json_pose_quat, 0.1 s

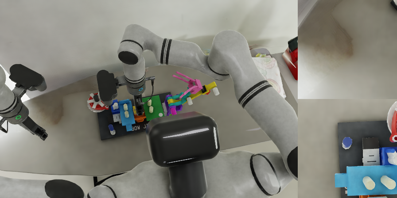R 328 44 83, 0 -1 -100, 100 2 0, 29. L 278 363 133, 0 0 -100, -64 -77 0, 33. Camera -61 85 870, 47 -9 -88, -20 -98 0
{"right": {"position": [0.328, 0.044, 0.083], "rotation": [0.002, 0.701, 0.713, -0.003], "gripper": 0.029}, "left": {"position": [0.278, 0.363, 0.133], "rotation": [0.001, 0.940, -0.342, 0.002], "gripper": 0.033}}

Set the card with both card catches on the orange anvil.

{"right": {"position": [0.328, 0.044, 0.080], "rotation": [0.003, 0.701, 0.713, -0.004], "gripper": 0.000}, "left": {"position": [0.279, 0.363, 0.133], "gripper": 0.034}}
